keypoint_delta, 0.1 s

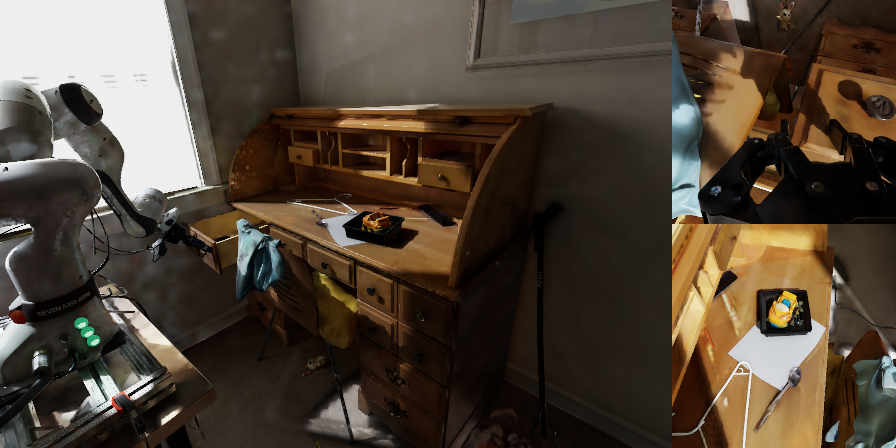R -557 570 1183, 65 70 30, -64 29 71, 44. Camera 847, -2 38 92, 100 6 0

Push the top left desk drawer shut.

R535513553503490518506489508
